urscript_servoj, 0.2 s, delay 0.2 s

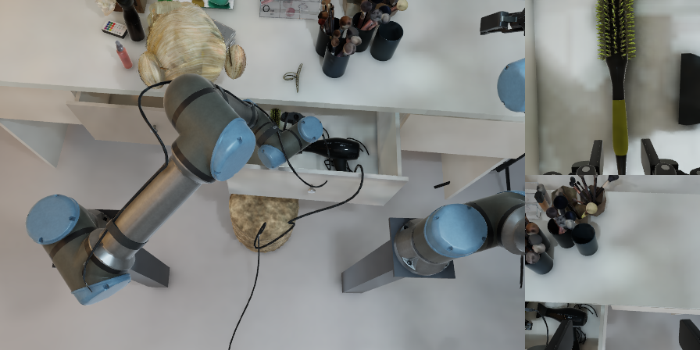R joints -73 -54 -111 -77 83 15, 376 -509 431, 49 1 -87, 1 -100 0, 87. L joints -139 -152 -90 -35 109 -45, 381 -63 -225, 20 27 -94, -7 -96 -29, 35. Camera -224 -8 1129, 35 -1 -94, 2 -100 2
servoj([-1.2723, -0.9482, -1.9439, -1.3456, 1.4550, 0.2536]) # right
rq_move(1) # right
servoj([-2.4307, -2.6477, -1.5637, -0.6076, 1.8971, -0.7886]) # left
rq_move(152) # left

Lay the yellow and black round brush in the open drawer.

servoj([-2.3914, -2.7032, -1.5041, -0.6439, 1.8610, -0.7697]) # left
